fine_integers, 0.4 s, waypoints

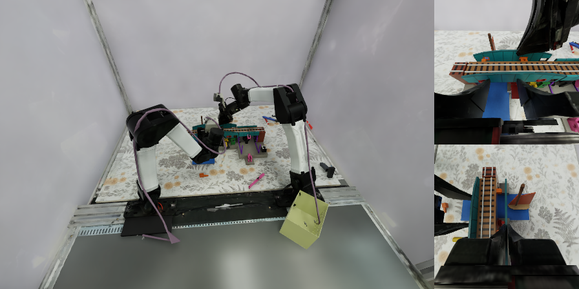R 417 3 114, 0 86 -51, 100 0 -1, 5. L 324 47 101, 99 0 -17, 0 -100 0, 68. Camera -381 67 707, 73 -6 -69, -8 -100 0
41667,311,11372,-16003,-15806,-8937,482,32388,4734,10149,23993,-9,20192,6777

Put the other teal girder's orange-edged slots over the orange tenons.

41613,502,12019,-15767,-15877,-9216,0,32390,4715,10168,24004,120,20177,6800
